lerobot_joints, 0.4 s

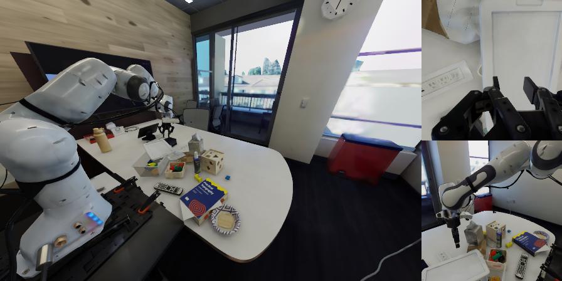R joints 7 53 22 -76 -10 118 -39, 637 302 232, -18 7 -98, -89 40 19, 41. Camera -1 -538 660, 78 45 -44, 50 -87 -1
{"j1.pos": 7.2, "j2.pos": 53.2, "j3.pos": 21.7, "j4.pos": -75.6, "j5.pos": -10.4, "j6.pos": 117.8, "j7.pos": -39.3, "grip.pos": 46}

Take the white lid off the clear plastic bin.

{"j1.pos": 8.8, "j2.pos": 58.6, "j3.pos": 21.6, "j4.pos": -66.7, "j5.pos": -11.2, "j6.pos": 113.9, "j7.pos": -42.5, "grip.pos": 46}
